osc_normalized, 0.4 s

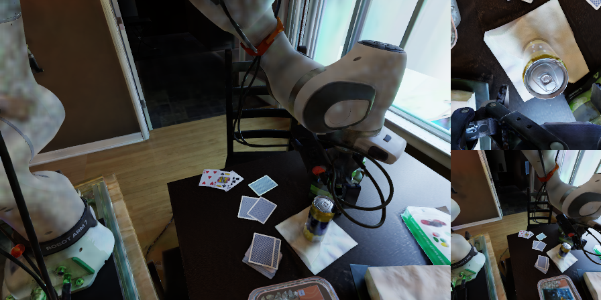R 548 -237 175, -1 -2 -100, 52 86 -2, 88. Camera 155 -425 624, 39 67 -63, 85 -53 -3

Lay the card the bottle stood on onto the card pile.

[0.011, 0.456, -0.040, -0.004, 0.002, 0.249, -0.99]
